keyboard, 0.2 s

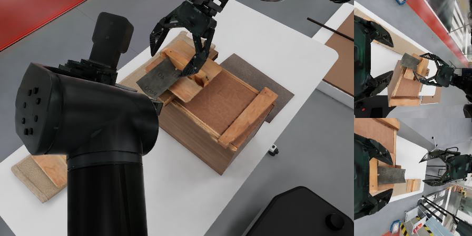R -36 514 452, -56 72 -41, -72 -17 67, 84. L -92 493 352, 18 80 58, 94 4 -34, 84. Camera 780, 0 85 52, 100 0 0

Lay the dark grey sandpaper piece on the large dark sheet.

R> f6
